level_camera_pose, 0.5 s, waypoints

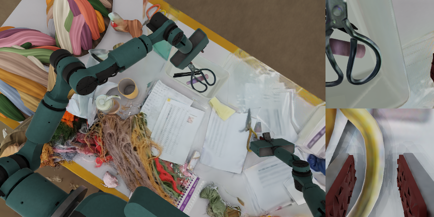R 472 948 -49, -3 96 28, 99 1 10, 22. L 142 791 310, 38 92 14, 67 -38 64, 59. Camera 972, 0 99 11, 100 0 0
R618737238497596528599501510022 L536698328538592514567462564059

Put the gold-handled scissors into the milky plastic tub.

R618740238497596528599501510021 L536698328538592514567462564058
